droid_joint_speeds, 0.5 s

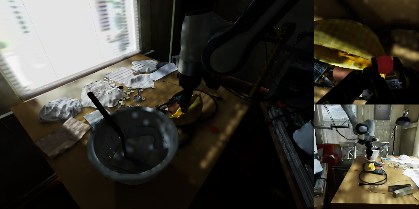R joints 16 13 -17 -140 7 151 0, 481 -18 104, -2 0 -100, 12 99 0, 30. Camera 479 472 530, 18 -73 -65, -97 -25 1

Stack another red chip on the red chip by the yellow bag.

[-0.09, 0.02, 0.10, -0.57, 0.21, 0.59, -0.33, 1.00]
